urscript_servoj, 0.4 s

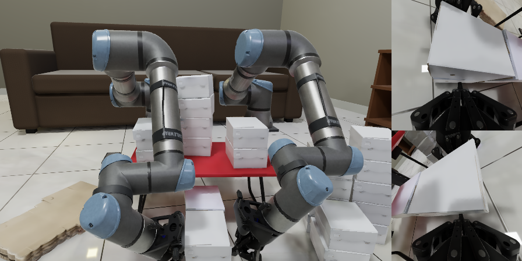R joints -86 -154 -73 -69 126 -82, 642 -176 53, -39 56 -73, 86 -5 -50, 0. L joints -93 -152 -73 -65 63 90, 651 -37 57, -33 -44 -84, -94 5 34, 1. Camera 1203 -216 569, -95 12 -28, 12 99 1
servoj([-1.4925, -2.6957, -1.2697, -1.1965, 2.1996, -1.4309]) # right
rq_move(254) # right
servoj([-1.6192, -2.6573, -1.2743, -1.1342, 1.1039, 1.5679]) # left
rq_move(253) # left

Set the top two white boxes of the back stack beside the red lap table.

servoj([-1.4846, -2.6554, -1.3621, -1.1385, 2.2083, -1.4267]) # right
rq_move(255) # right
servoj([-1.6189, -2.6177, -1.3660, -1.0811, 1.0992, 1.5716]) # left
rq_move(254) # left
